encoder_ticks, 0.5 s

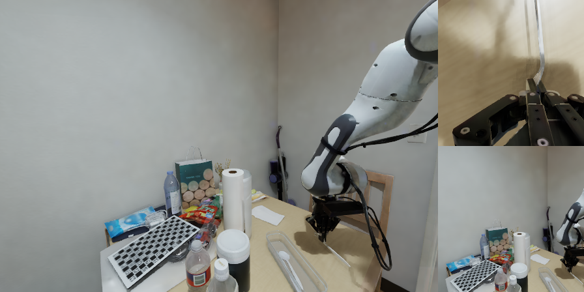R joints -21 34 -5 -123 10 155 -3, 492 -245 45, -2 2 -100, 49 87 1, 4. Camera 259 403 510, 80 -58 -15, -59 -80 -4
1811,2430,1993,644,2157,3815,2014,4

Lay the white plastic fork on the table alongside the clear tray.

1811,2477,1994,680,2159,3837,2014,0
